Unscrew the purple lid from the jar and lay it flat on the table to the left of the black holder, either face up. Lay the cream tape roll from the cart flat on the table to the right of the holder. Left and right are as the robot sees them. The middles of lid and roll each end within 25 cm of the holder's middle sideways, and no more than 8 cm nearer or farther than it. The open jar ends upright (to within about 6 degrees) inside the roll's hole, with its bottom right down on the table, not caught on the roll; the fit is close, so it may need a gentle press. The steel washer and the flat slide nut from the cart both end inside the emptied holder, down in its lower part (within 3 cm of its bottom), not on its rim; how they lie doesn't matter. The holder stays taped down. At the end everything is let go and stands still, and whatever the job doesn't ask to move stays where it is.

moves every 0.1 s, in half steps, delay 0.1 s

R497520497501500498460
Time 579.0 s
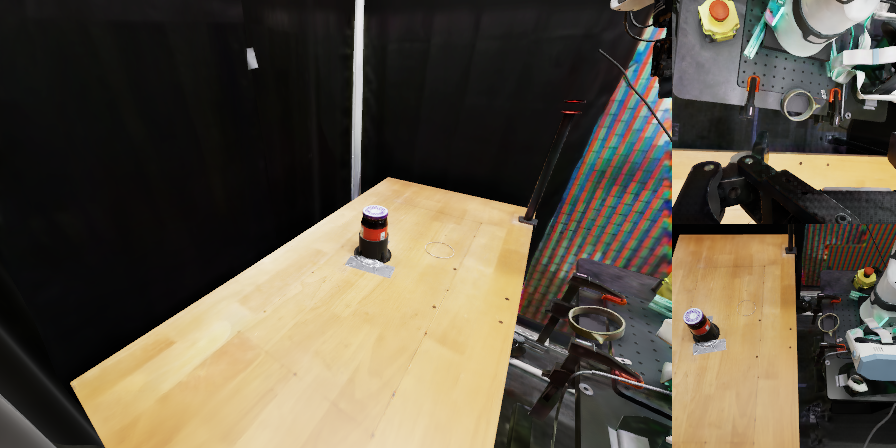C530 R646512378511593464452473416087e707449308

R494538494501502496460
R486578485504504493460
R480610479506506487460
R474648470510508482470
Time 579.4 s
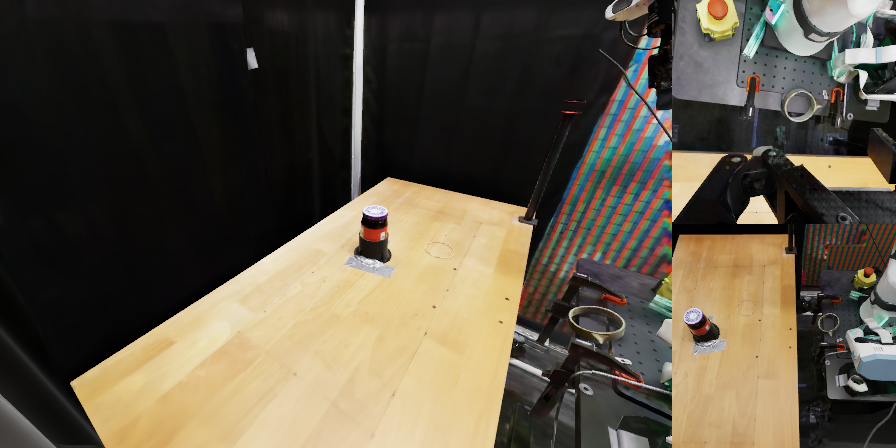C530 R644520377512593464451474417054e706448308

R474674464511510480480
R473690461513510479490
R475694460514510477500
R475694460514510477500
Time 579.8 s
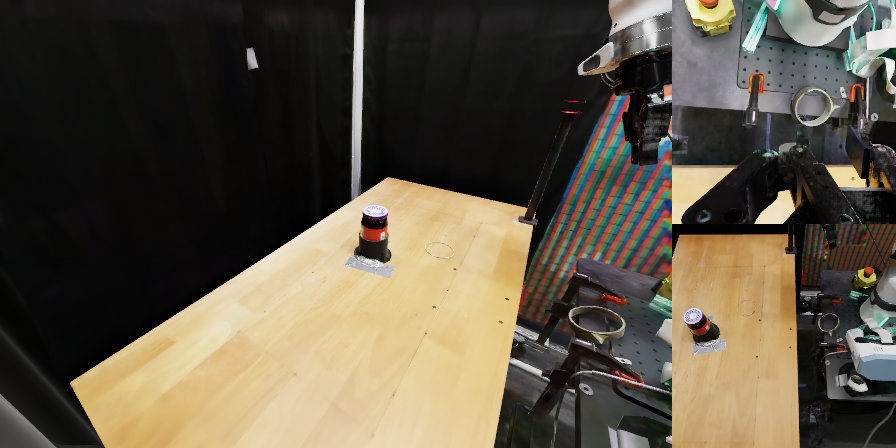C530 R640542373518593467446481418034e702447310

R473690461512512477500
R476680465512510477500
R476672465509510478500
R484656467506510481500
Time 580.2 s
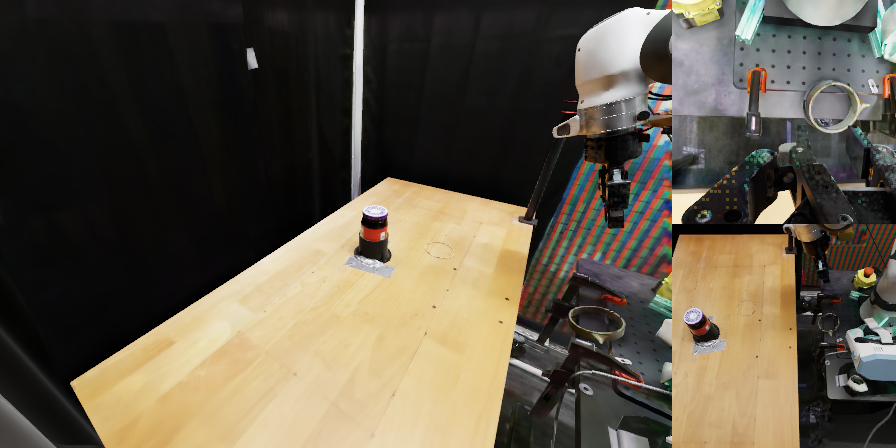C530 R636570368526593473442492419034e692442318

R492646468505508485500
R502626469503508491500
R508612471503506492500
R511592472502506494500
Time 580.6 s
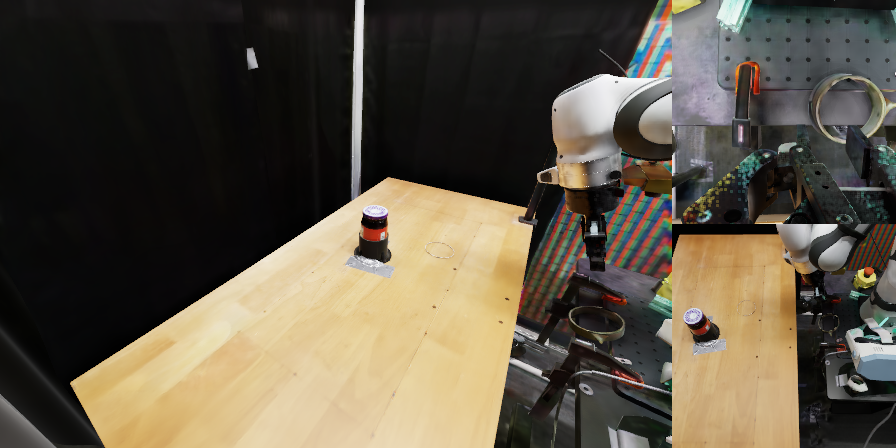C530 R636591363531592475440499420034e674440330

R513576475501506496500
R509558480
R506544483
R500526487
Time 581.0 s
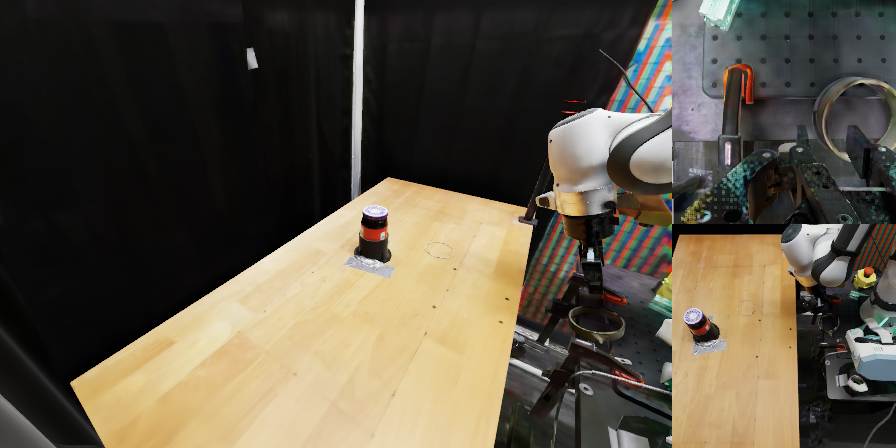C530 R639602361533591474439500421034e664441338

R497514491
R494506492
R492502493
R492500493
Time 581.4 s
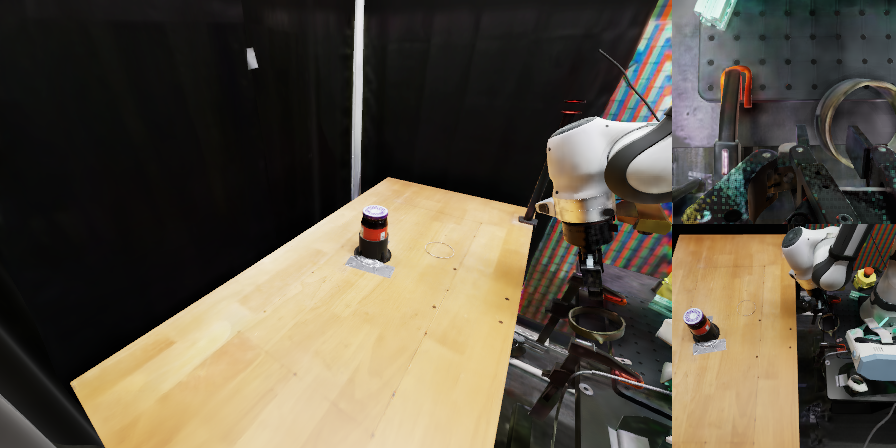C530 R639604360533591474439500421034e660442340

R492500493
R494500494
R497500495
hold
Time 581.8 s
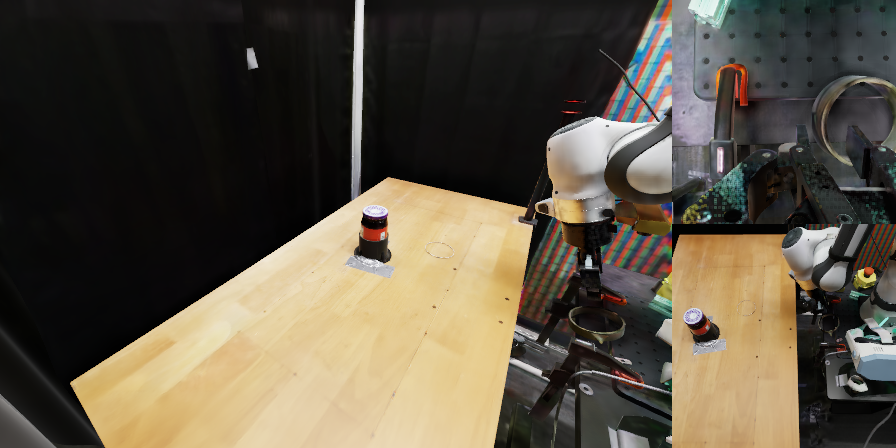C530 R638604360533591474438500422034e660442340

hold
hold
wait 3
R506512496
R509528491
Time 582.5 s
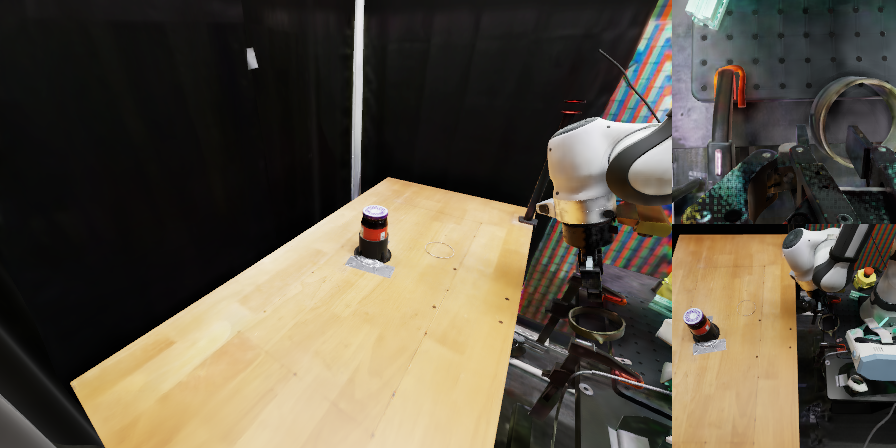C530 R638605359532591474437500422034e660442340

R515542488
R518550485
R517548487
R514542490
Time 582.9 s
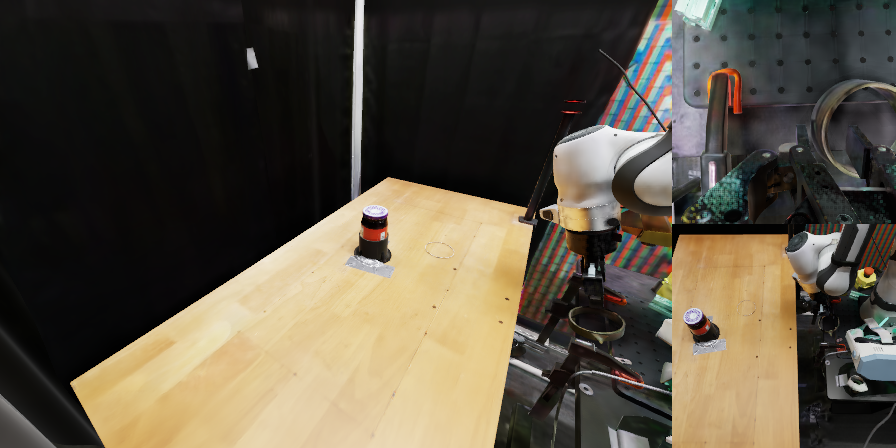C530 R640609357531592475436501423034e656443343

R508530494
R503520499
R500512500
R497508501
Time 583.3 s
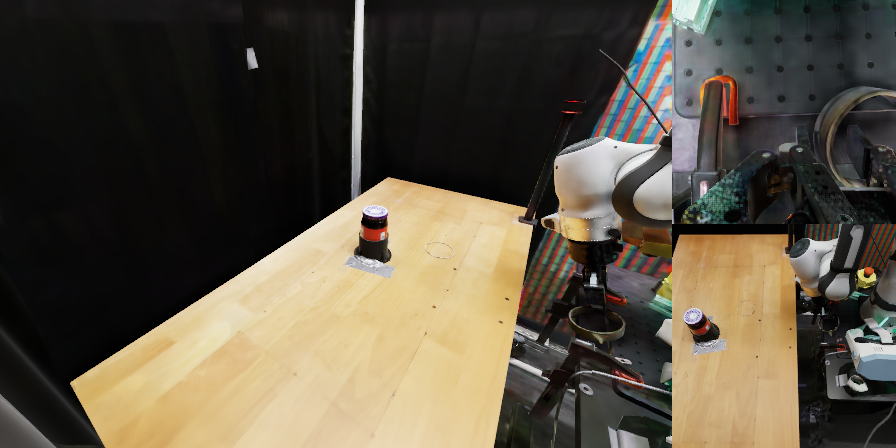C530 R642612356532591475436501423034e652445345

R497506503
R497506503
R497504503
R497504503
R497504503
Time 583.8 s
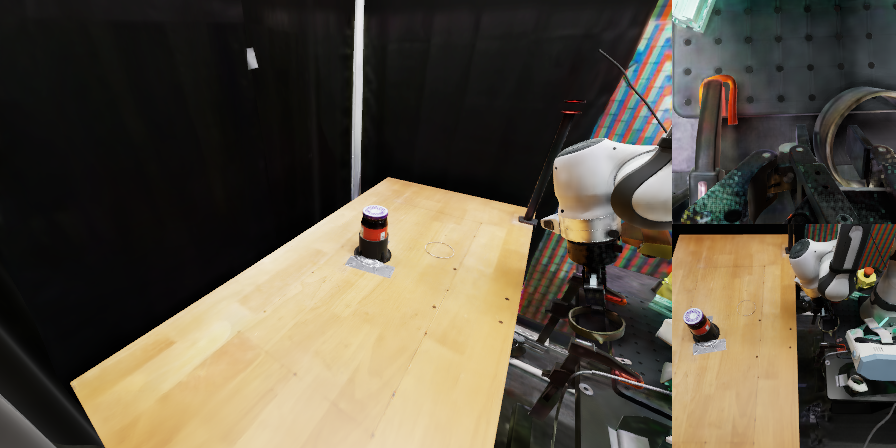C530 R642613356532591475437501422034e651445346

hold
hold
hold
hold
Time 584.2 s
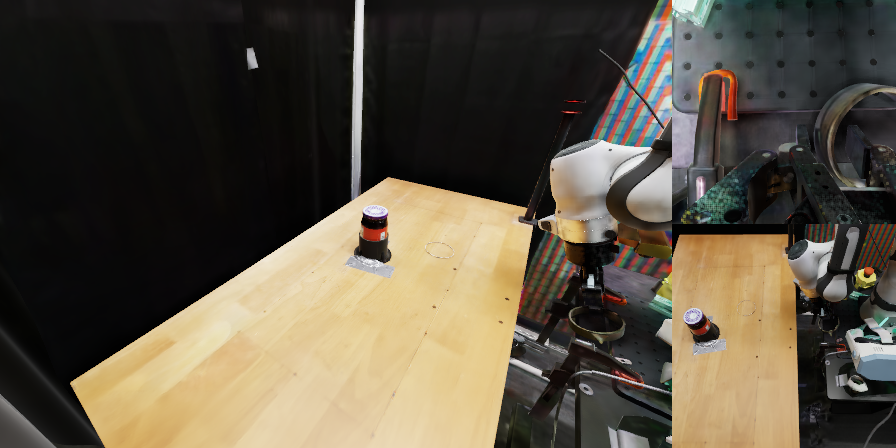C530 R641614357532591474438500422034e650446346

hold
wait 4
R503498499502500501466
R503498499502500501466
R503498499502500501469
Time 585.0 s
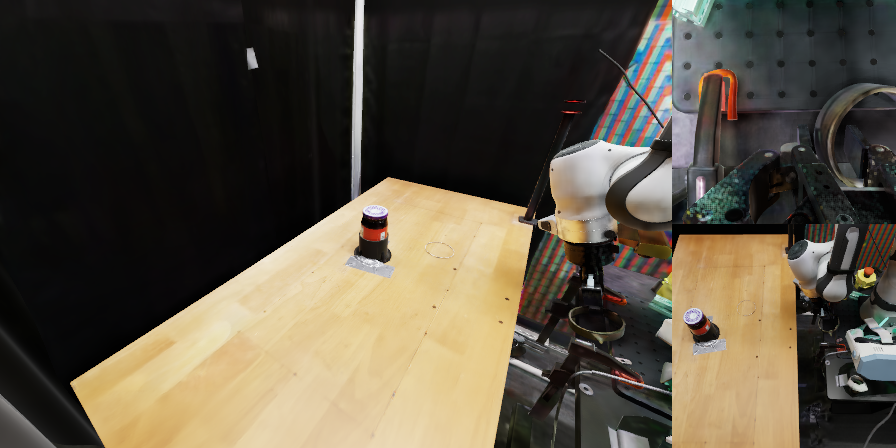C530 R641614357532591474438500422021e650446346

R502498501502500501479
R502498501502500501489
hold
hold
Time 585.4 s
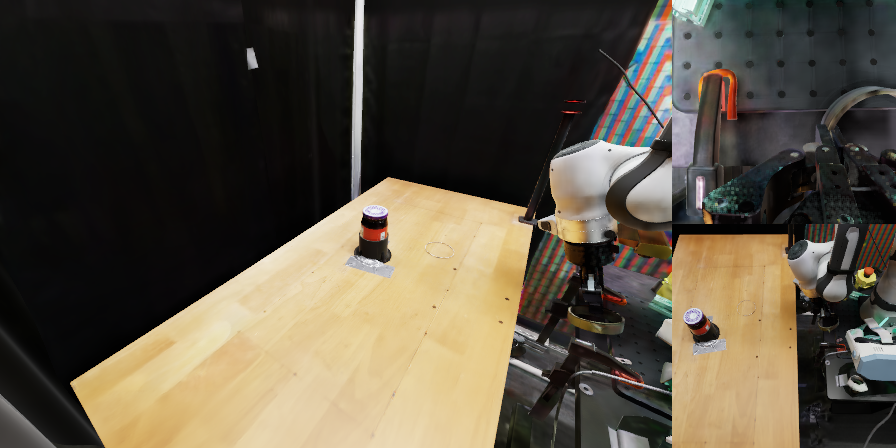C530 R641614357532591475438500422003e650446346

hold
hold
hold
hold
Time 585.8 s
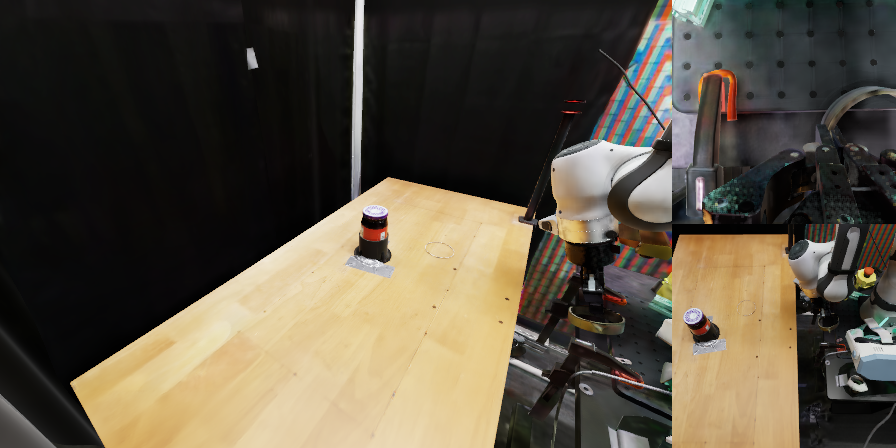C530 R641613356532591475438500422003e650446346

hold
R494480506
R488462511
R473430525
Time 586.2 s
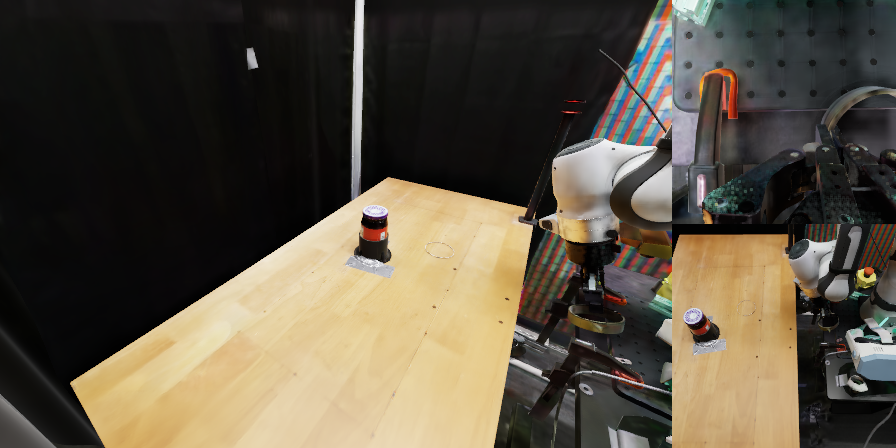C530 R641612357532592476438501422003e653445344

R458402537501504498497
R428396571505514497497
R405402597509522497497
R385430624512530496497
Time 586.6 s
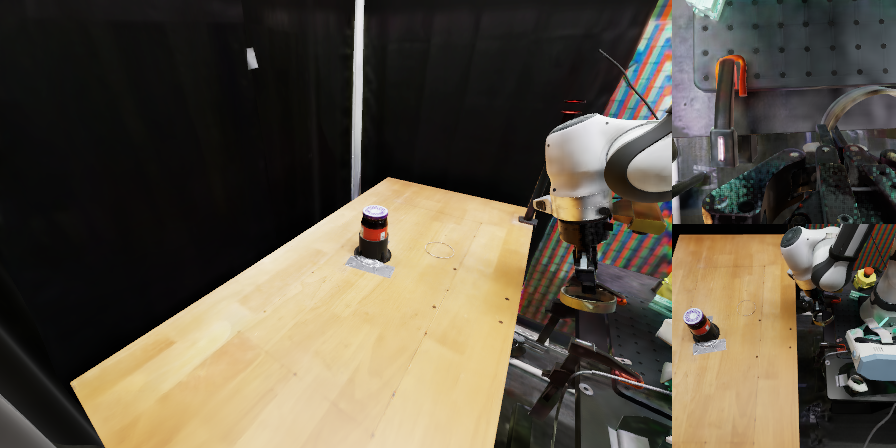C530 R634602363531592477435502424003e661442339

R377458642513536492497
R370482655514542490497
R369500661513544485497
R367512664511544485497
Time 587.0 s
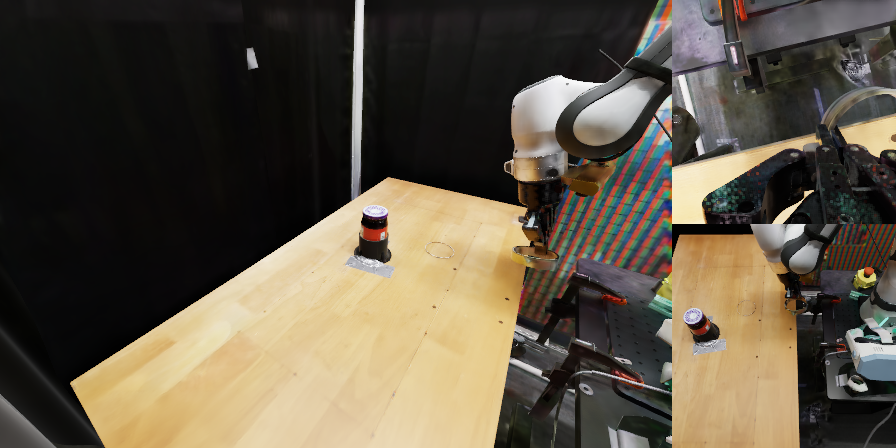C530 R613590384525595483421509440003e658443342

R365518666509544484497
R361520664511546485497
R359520664511546487497
R359520658511544487497
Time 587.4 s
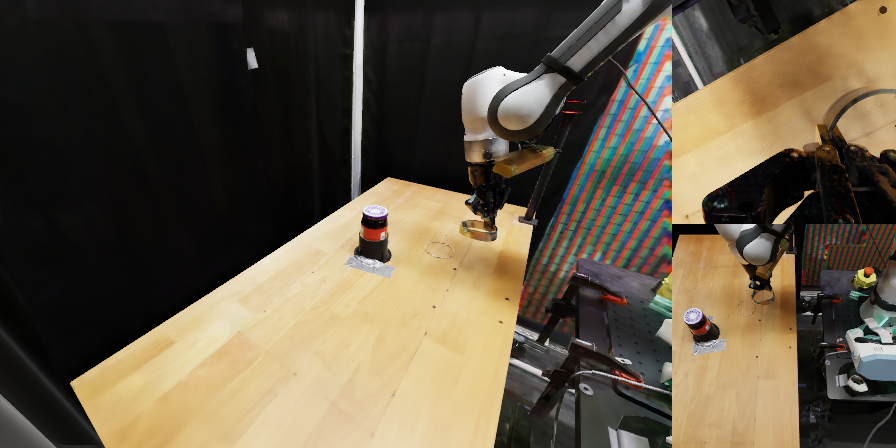C530 R597589405525596486411517457003e646449351

R362520650508544488497
R370526636508540490497
R376532625505536491497
R394564602503528492497
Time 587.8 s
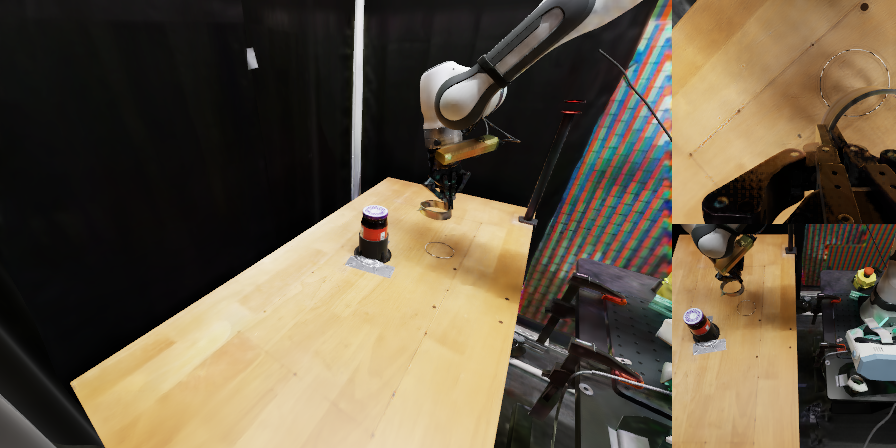C530 R579587427525596490405522479003e633460360

R410592582498520493497
R430612557496512494497
R447620539494506494497
R465612524491504495497
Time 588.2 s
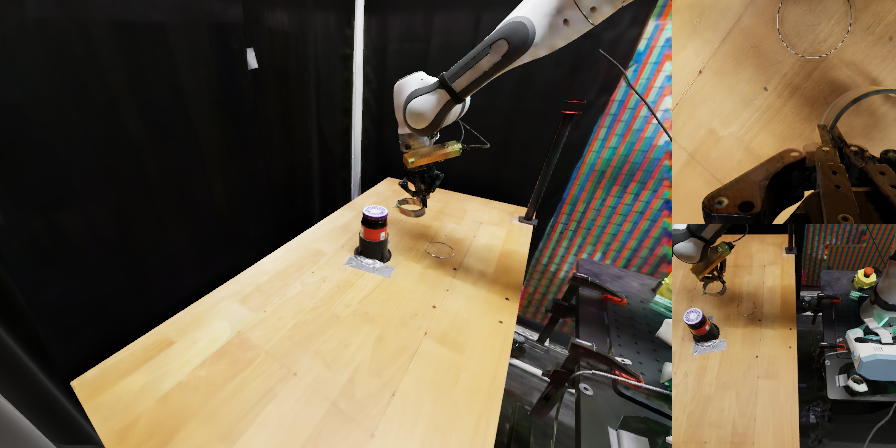C530 R567594438525596492404524489003e623472368

R474598515491502497497
R483580507490502499497
R489566503492502499497
R492550499491502501497
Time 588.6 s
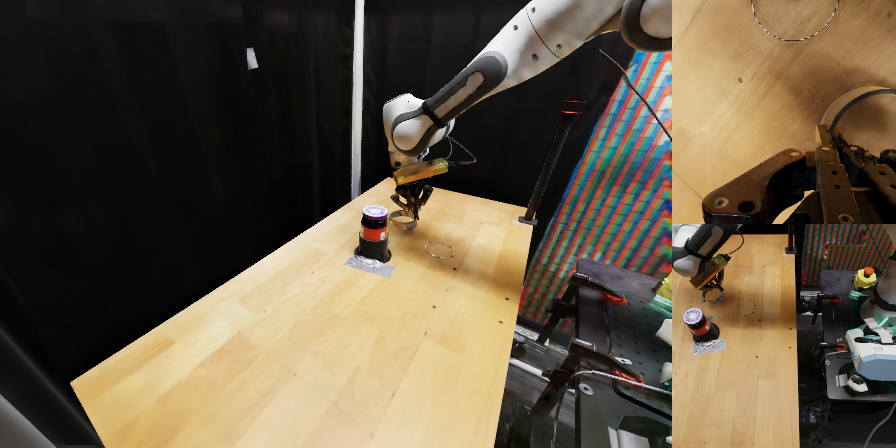C530 R564605441527596492404526489003e618482371

R492538497491502501497
R492532497491504501497
R494530498491502501497
R495530496491502501497
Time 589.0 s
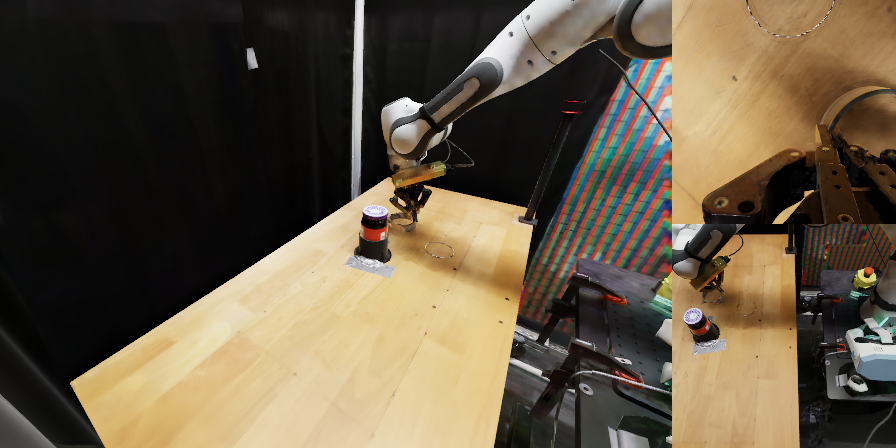C530 R563606441527596492404526489003e618484372

R497532495491502501497
R498530493492502499497
R499522496494500500497
R497510497
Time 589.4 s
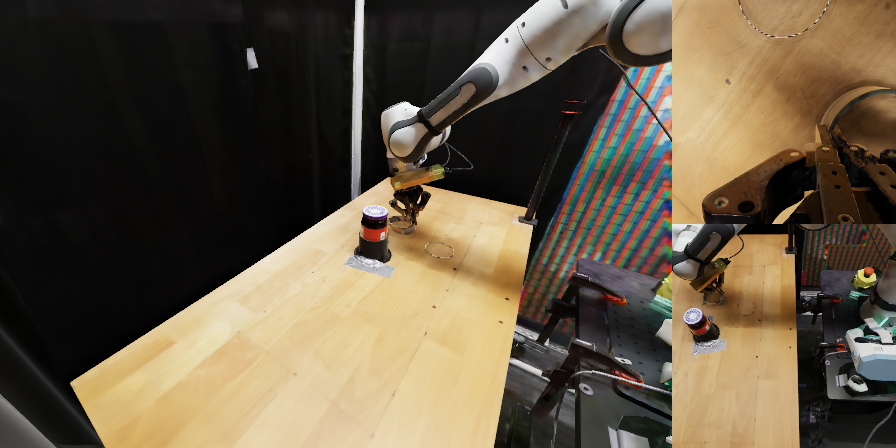C530 R563610441527596489404526491003e617486373

R496500499
R497494497
R499494497
R501496496
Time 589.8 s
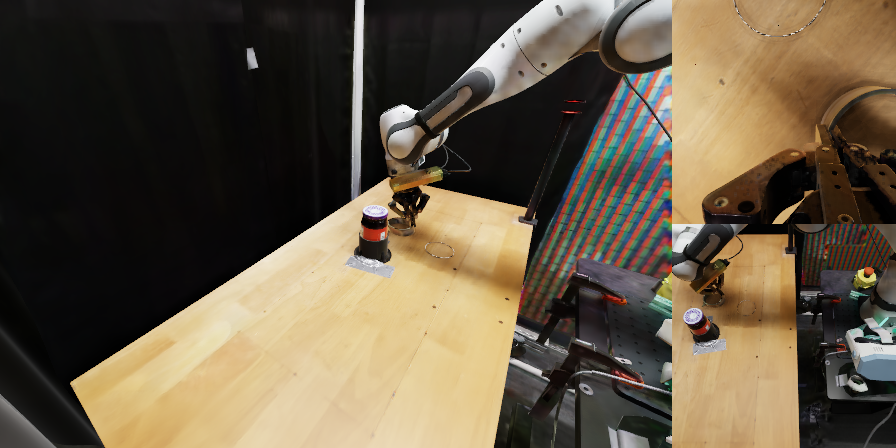C530 R563611441527596488404526490003e617488374

R503496497
R505496497
R505496497
R505496497
R503496497
R503496497
R503496497500500500540
R503496497500500500540
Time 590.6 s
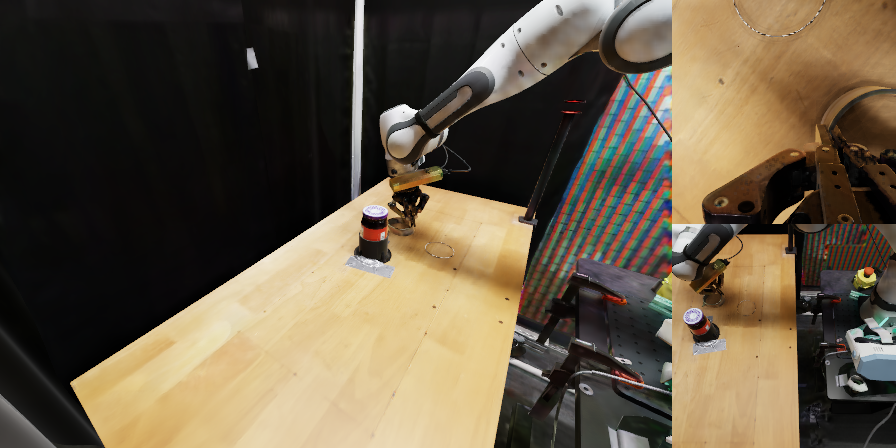C530 R563611441527596488404525489004e617488374

R498476499500500500540
R493456502500500500540
R489412496506508508540
R484372492511518518540
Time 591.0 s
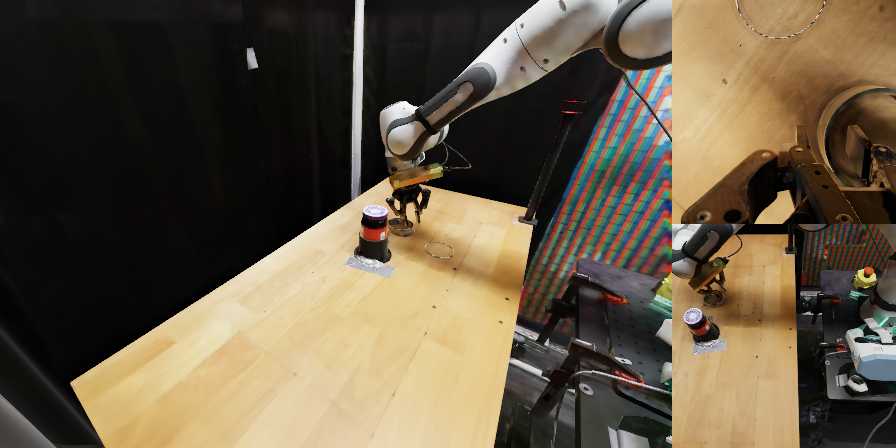C530 R562608441526596488404525490039e618485373

R478336476518530529540
R479314461524538535534
R457338427525538534525
R438370395522534528515
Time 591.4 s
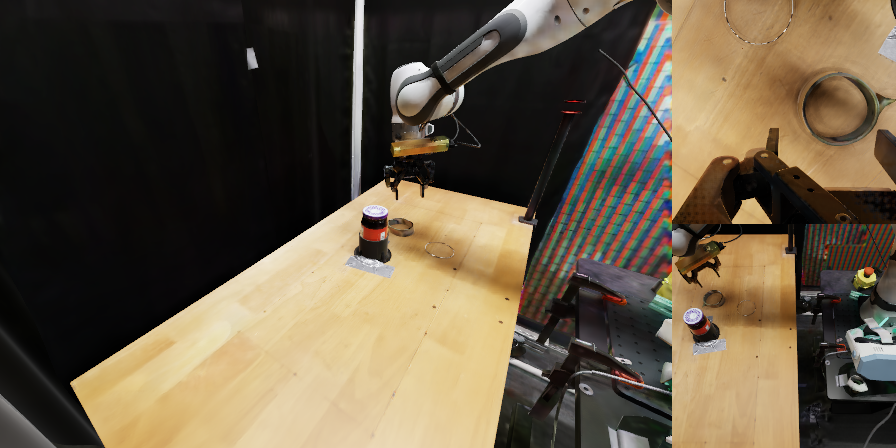C530 R556585441511599493401512502077e624471367

R416430377515524518505
R404480375509516509500
R408512396507512504500
R411526418506510502500
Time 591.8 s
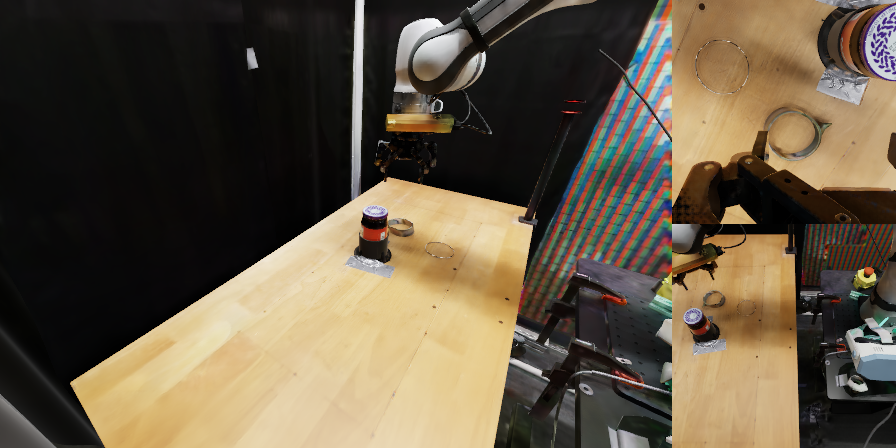C530 R544570422502600498401502511087e630459355

R424526443506508502500
R431522460506508502500
R442518479506508502500
R446516491506506502500
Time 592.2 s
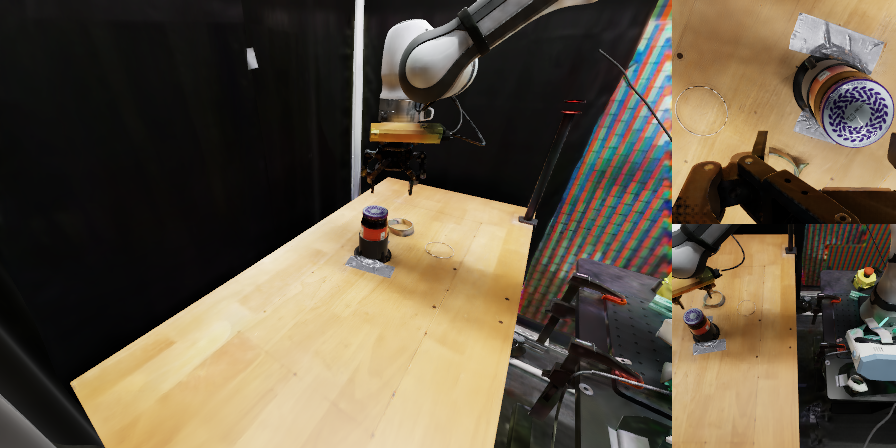C530 R535572409501600497401502512087e627460351

R456514504506506502500
R464512513506506502500
R471512518506506502500
R473510516506506502500
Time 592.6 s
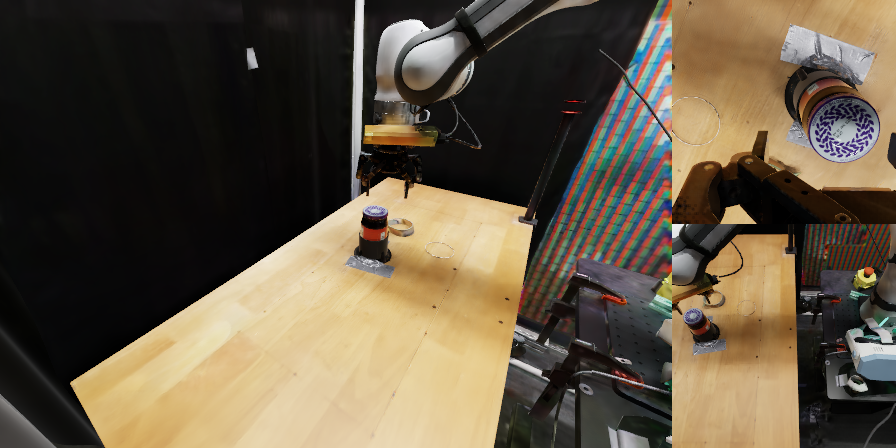C530 R533573407501600497401501512087e626460351

R473510516506506502500
R478510516504506499500
R484510511
R491506508
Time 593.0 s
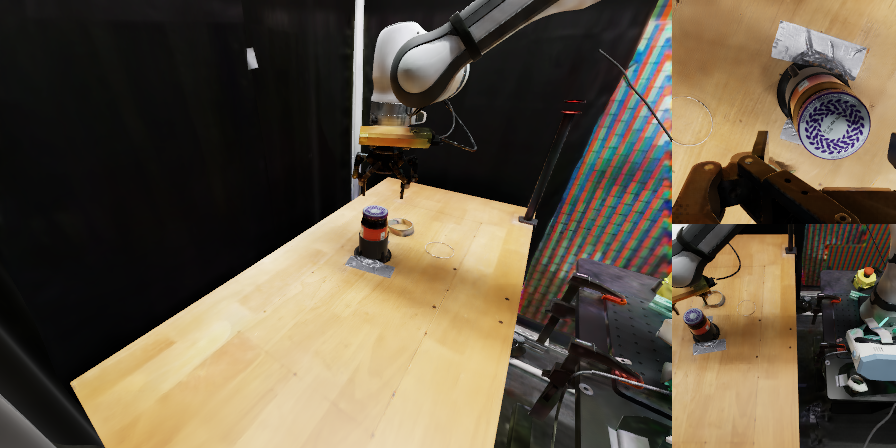C530 R530574408500600499401500515087e624462351

R498502506
R503496503
R506494502
R507494498
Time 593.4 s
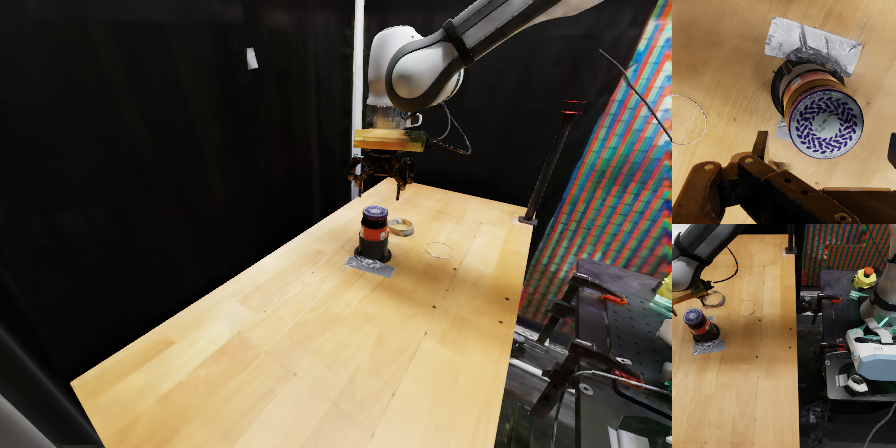C530 R528575409501600500401501516087e623463352

R508496496
R508498494
R508498494
R508498494
R508498496
R508496496
R506496496
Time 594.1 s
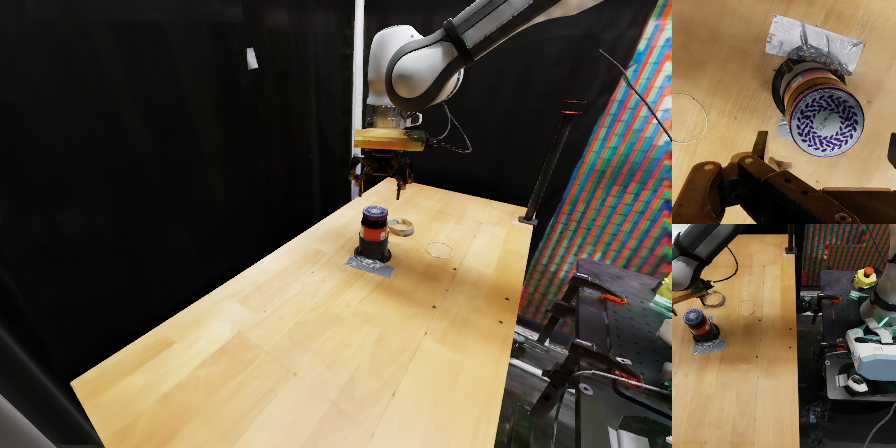C530 R529574409501600500401501516087e623463352

R505496497
R503498497
R503500497
R503502497
